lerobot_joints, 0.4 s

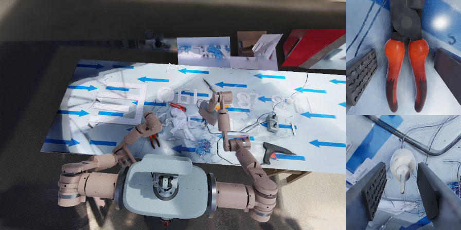R joints -43 94 81 -70 5 116 56, 521 -224 79, 1 1 -100, -71 -70 -1, 34. L joints -115 -109 135 -88 -7 119 -80, 410 142 16, -1 0 -100, 47 -88 0, 67. Camera -108 -20 1301, 48 2 -88, 7 -100 2
{"right_j1.pos": -42.7, "right_j2.pos": 93.8, "right_j3.pos": 81.2, "right_j4.pos": -69.6, "right_j5.pos": 4.9, "right_j6.pos": 116.3, "right_j7.pos": 56.0, "right_grip.pos": 42, "left_j1.pos": -115.2, "left_j2.pos": -109.1, "left_j3.pos": 135.4, "left_j4.pos": -87.9, "left_j5.pos": -7.0, "left_j6.pos": 118.9, "left_j7.pos": -79.7, "left_grip.pos": 81}

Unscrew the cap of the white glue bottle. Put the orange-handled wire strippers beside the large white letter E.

{"right_j1.pos": -42.8, "right_j2.pos": 93.8, "right_j3.pos": 81.0, "right_j4.pos": -69.5, "right_j5.pos": 4.7, "right_j6.pos": 116.1, "right_j7.pos": 56.1, "right_grip.pos": 13, "left_j1.pos": -115.5, "left_j2.pos": -108.3, "left_j3.pos": 136.3, "left_j4.pos": -87.9, "left_j5.pos": -8.1, "left_j6.pos": 118.4, "left_j7.pos": -80.7, "left_grip.pos": 48}
